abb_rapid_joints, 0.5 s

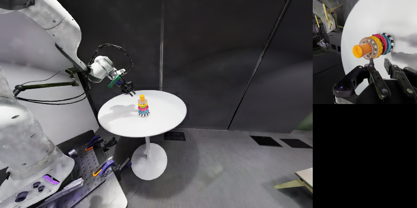R joints 19 7 9 -129 -56 131 30, 544 164 198, 43 -47 -78, -49 60 -63, 27. Camera 192 -485 498, 61 63 -49, 72 -70 -1
MoveAbsJ [19.4,6.7,9.3,-129.1,-56.1,131.4,30.0], vmax, fine, tool0;
g_MoveTo 27.4;

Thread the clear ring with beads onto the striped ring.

MoveAbsJ [20.2,4.3,10.3,-129.6,-52.9,128.3,26.9], vmax, fine, tool0;
g_MoveTo 27.1;
